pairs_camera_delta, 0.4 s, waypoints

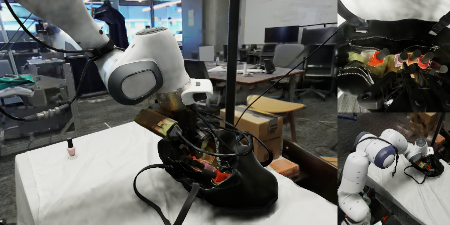R 75 111 647, 32 82 48, -57 -23 79, 17. Camera 421, -4 -95 -31

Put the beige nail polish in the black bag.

position x=+0 y=+0 z=+0 rotation rx=+0.1 ry=+0.3 rz=+0.2 grip=+13
